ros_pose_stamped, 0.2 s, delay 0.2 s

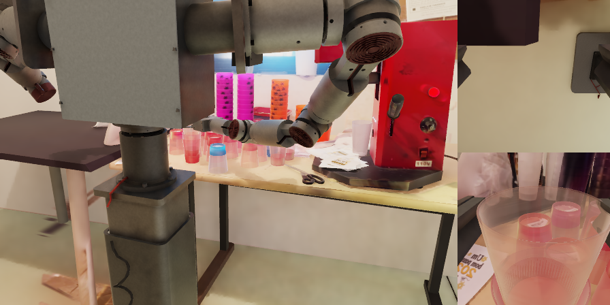R 508 171 167, 64 76 -10, 77 -64 0, 72. L 308 471 184, -3 1 -100, 0 -100 -1, 82. Camera -682 -428 456, 89 33 -30, 34 -94 -1
right_pose: {position: {x: 0.5080, y: 0.1707, z: 0.1671}, orientation: {x: -0.671, y: -0.315, z: -0.609, w: 0.283}}
right_gripper: {position: 0.0720}
left_pose: {position: {x: 0.3076, y: 0.4707, z: 0.1840}, orientation: {x: -1.000, y: -0.002, z: 0.016, w: 0.005}}
left_gripper: {position: 0.0820}

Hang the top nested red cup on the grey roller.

right_pose: {position: {x: 0.5079, y: 0.1702, z: 0.1882}, orientation: {x: -0.673, y: -0.314, z: -0.608, w: 0.283}}
right_gripper: {position: 0.0656}
left_pose: {position: {x: 0.3075, y: 0.4705, z: 0.1838}, orientation: {x: -1.000, y: -0.002, z: 0.016, w: 0.005}}
